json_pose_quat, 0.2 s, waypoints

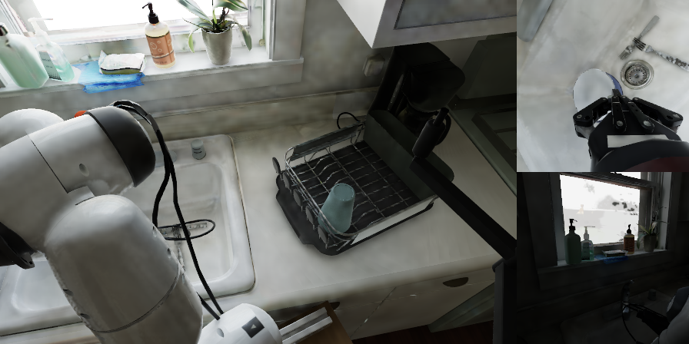R 512 180 -48, 41 -19 -89, -85 -44 -29, 3. Camera -81 -51 835, 57 -25 -78, -40 -92 0
{"arm": {"position": [0.512, 0.180, -0.048], "rotation": [0.031, -0.817, 0.527, -0.232], "gripper": 0.003}}

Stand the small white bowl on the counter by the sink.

{"arm": {"position": [0.506, 0.174, -0.040], "rotation": [0.026, -0.809, 0.538, -0.233], "gripper": 0.000}}
